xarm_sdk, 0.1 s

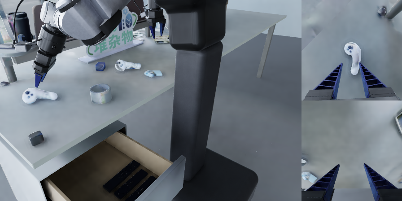R 366 -270 371, 0 -1 -100, 5 -100 1, 71. L 366 477 343, 37 34 -86, 67 -74 -1, 49. Camera -506 823 754, 55 -66 -51, -76 -65 0
right.set_servo_cartesian([366.1, -269.5, 371.4, 179.7, -0.2, 2.9])
right.set_gripper_position(584)
left.set_servo_cartesian([366.4, 477.3, 342.9, -179.6, -30.4, 42.0])
left.set_gripper_position(405)

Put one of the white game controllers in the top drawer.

right.set_servo_cartesian([365.9, -269.5, 371.4, 179.6, -0.2, 2.9])
right.set_gripper_position(588)
left.set_servo_cartesian([371.3, 477.2, 342.7, -179.5, -30.2, 41.9])
left.set_gripper_position(415)
